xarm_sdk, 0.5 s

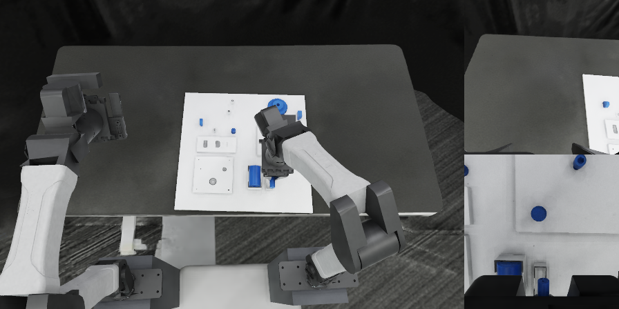R 253 -152 52, 19 -1 -98, -6 -100 0, 11. L 339 249 225, 74 0 -67, 1 -100 1, 73. Camera -39 -22 909, 39 -2 -92, -5 -100 1
right.set_servo_cartesian([252.8, -152.0, 51.9, -179.8, -11.1, -3.3])
right.set_gripper_position(131)
left.set_servo_cartesian([339.4, 249.1, 224.7, 179.3, -47.8, 1.1])
left.set_gripper_position(844)

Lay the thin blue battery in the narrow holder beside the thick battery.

right.set_servo_cartesian([255.3, -149.4, 48.8, -180.2, -11.8, -4.4])
right.set_gripper_position(0)
left.set_servo_cartesian([339.2, 249.1, 224.5, 179.3, -47.7, 1.1])
